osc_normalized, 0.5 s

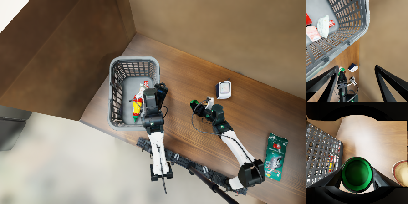R 370 144 140, 35 72 -60, 35 -70 -63, 68. L 306 376 368, 74 6 -67, 67 -1 74, 82. Camera 92 328 1199, 17 7 -98, 41 -91 0

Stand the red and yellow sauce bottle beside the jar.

[0.004, 0.064, -0.084, -0.246, -0.175, 0.001, 0.46, -0.111, 0.202, -0.119, -0.257, 0.224, 0.444, -0.59]
